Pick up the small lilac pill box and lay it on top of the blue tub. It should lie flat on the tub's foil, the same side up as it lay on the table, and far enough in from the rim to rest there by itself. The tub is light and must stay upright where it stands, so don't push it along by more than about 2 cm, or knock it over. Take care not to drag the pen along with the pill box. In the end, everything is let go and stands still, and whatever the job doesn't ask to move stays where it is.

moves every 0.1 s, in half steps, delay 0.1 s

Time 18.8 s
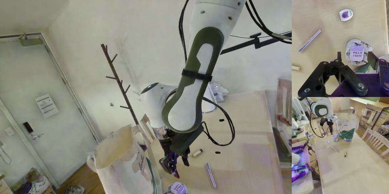C514 R497612372500600501422500437060e588476343

hold
hold
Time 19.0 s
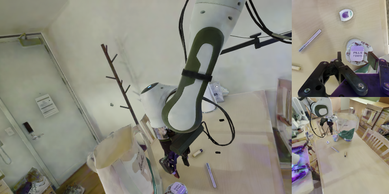C514 R497612372500600501422500437060e588476343

hold
hold
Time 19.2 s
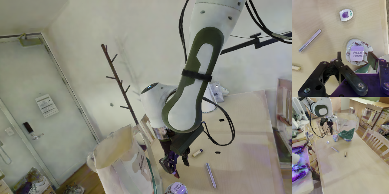C514 R497612372500600501422500437060e588476343

hold
hold
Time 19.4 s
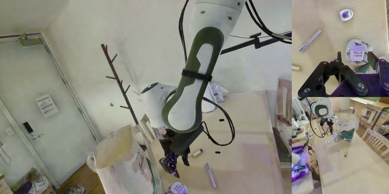C514 R497612372500600501422500437060e588476343

hold
hold
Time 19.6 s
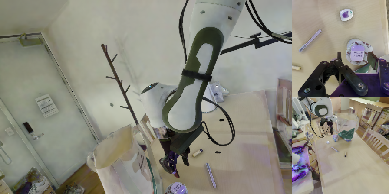C514 R497612372500600501422500437060e588476343

hold
hold
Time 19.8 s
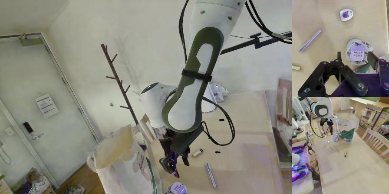C514 R497612372500600501422500437060e588476343

done
